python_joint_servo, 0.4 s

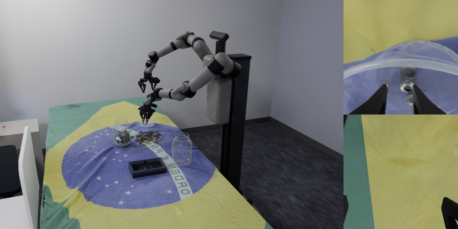R joints -54 97 -63 -95 -15 -34 -57, 306 -475 190, 0 -1 -100, 91 42 -1, 89. L joints -29 -30 -74 -50 -55 24 -68, 385 -291 27, 12 -14 -98, -66 72 -18, 24. Camera 918 1697 822, -32 -88 -34, -94 34 0
right.servo_j([-0.934, 1.684, -1.097, -1.667, -0.258, -0.585, -0.998])
right.gripper.move(0.089)
left.servo_j([-0.515, -0.519, -1.284, -0.866, -0.959, 0.420, -1.185])
left.gripper.move(0.024)

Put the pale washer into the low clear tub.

left.servo_j([-0.513, -0.511, -1.283, -0.871, -0.960, 0.420, -1.169])
